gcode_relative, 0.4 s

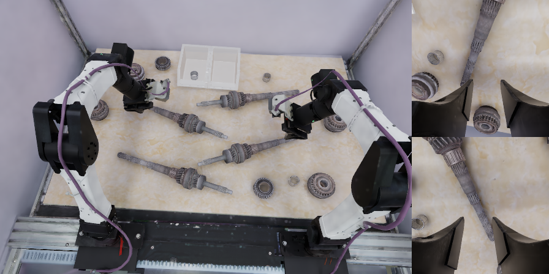R 336 -232 112, 8 53 -84, 100 -4 7, 46. L 424 259 100, 16 -35 -92, -98 1 -18, 46. Camera -81 16 840, 46 2 -89, 4 -100 0

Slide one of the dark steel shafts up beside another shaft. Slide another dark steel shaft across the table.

T1 G91 G1 X15.2 Y-11.3 Z-21.3 A-6.8 B-0.4 C10.7 S45.7
T2 G91 G1 X31.9 Y0.5 Z-19.0 A6.4 B1.5 C-10.5 S46.3
